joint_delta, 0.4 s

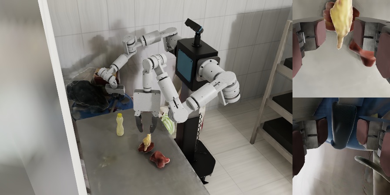R joints -13 89 -14 -33 72 103 -32, 481 -490 -121, -21 -59 -78, 90 -42 8, 53. L joints -156 -83 127 -99 -61 140 47, 498 340 160, 3 2 -100, -91 42 -1, 53. Camera 909 1477 1232, -28 -78 -56, -94 34 0

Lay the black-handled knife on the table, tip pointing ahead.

R496501501506499497500499 L500500500500500500500499
